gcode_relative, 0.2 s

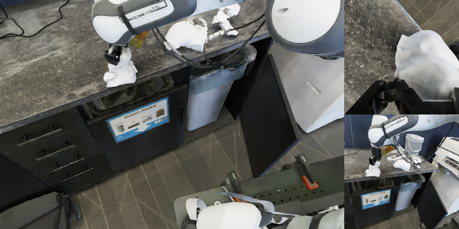R 632 406 78, 8 7 -99, -87 48 -3, 49. Camera 25 351 685, 51 -10 -85, -19 -98 0

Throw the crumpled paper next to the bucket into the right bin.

G91 G1 X-3.6 Y-0.7 Z11.6 A0.1 B-0.1 C-0.1 S9.7
